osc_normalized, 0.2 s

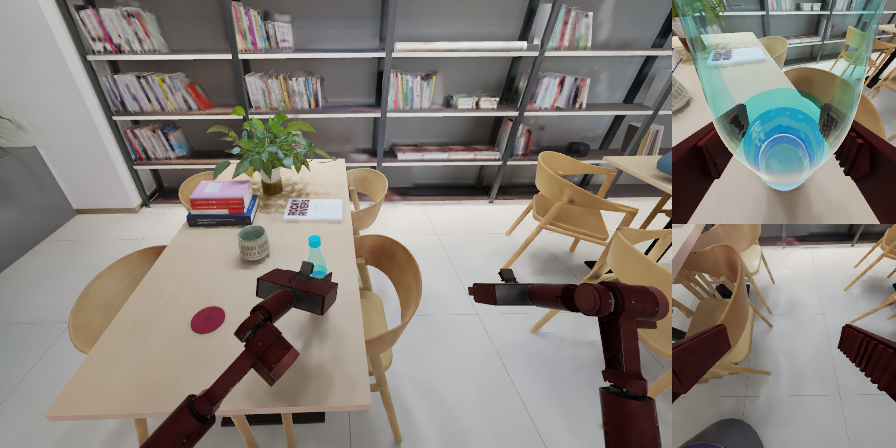R 613 -396 104, 71 1 -71, 0 -100 -1, 92. L 648 51 131, 84 -32 -43, -35 -94 2, 57. Base. Camera 96 1 672, 82 0 -57, 0 -100 0

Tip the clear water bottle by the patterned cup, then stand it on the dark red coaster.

[0.000, 0.000, 0.000, 0.000, 0.000, 0.000, -1.00, 0.116, 0.078, 0.189, -0.093, 0.037, -0.028, 0.64, 0.000, 0.000, 0.000]
